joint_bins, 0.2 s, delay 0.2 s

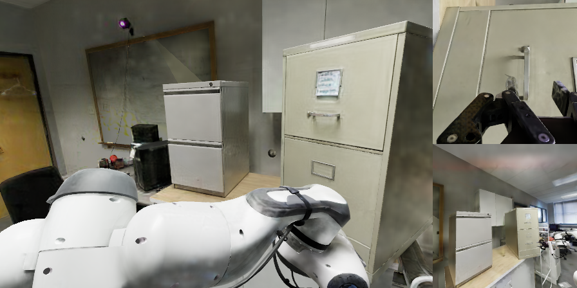R joints 61 -52 -105 -111 51 141 -27, 531 -462 228, 95 29 -14, 15 1 99, 48. Camera -173 -553 627, 81 54 -23, 54 -84 -5

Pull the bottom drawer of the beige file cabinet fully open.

130 126 128 130 129 130 129 141
